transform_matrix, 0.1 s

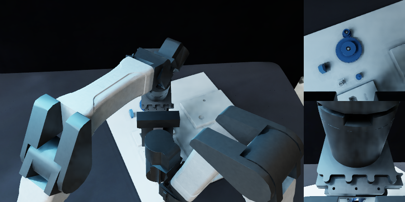R 403 -65 87, 100 -7 -2, -7 -100 1, 9. L 426 -67 89, 53 -4 -84, -7 -100 0, 9. Camera -119 3 709, 69 -8 -72, -10 -99 1
right matrix: 0.017 -0.070 0.997 0.403 0.008 -0.998 -0.070 -0.065 1.000 0.009 -0.016 0.087; gripper: 0.009
left matrix: 0.843 -0.071 0.534 0.426 -0.061 -0.998 -0.036 -0.067 0.535 -0.003 -0.845 0.089; gripper: 0.009

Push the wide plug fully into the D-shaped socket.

right matrix: 0.017 -0.069 0.997 0.403 0.008 -0.998 -0.069 -0.065 1.000 0.009 -0.016 0.087; gripper: 0.024
left matrix: 0.839 -0.072 0.539 0.427 -0.057 -0.997 -0.044 -0.067 0.541 0.006 -0.841 0.091; gripper: 0.000
